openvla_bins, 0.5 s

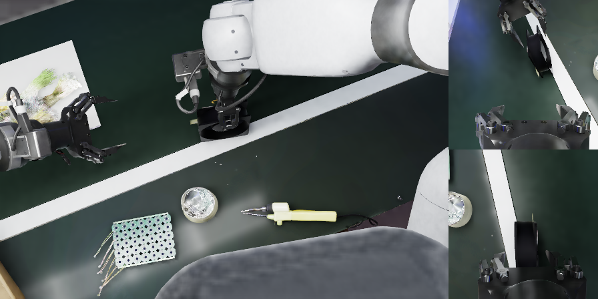R -5 -77 895, -6 30 95, -20 -94 28, 68. L -211 -53 847, 58 -21 79, 15 98 14, 87. Camera 954, 0 -29 -96

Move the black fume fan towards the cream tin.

127 130 134 128 128 128 175 128 128 128 128 128 128 254
